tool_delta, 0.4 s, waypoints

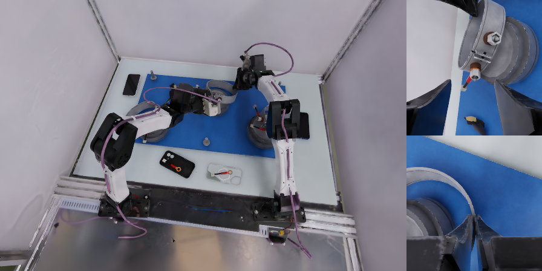R 151 878 742, -43 69 58, 90 34 27, 5. L 0 789 610, 70 41 59, 6 78 -62, 58. Camera 937, -1 88 47, 100 1 0

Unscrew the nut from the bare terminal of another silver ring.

R503500500499502499495 L528517511512456518501
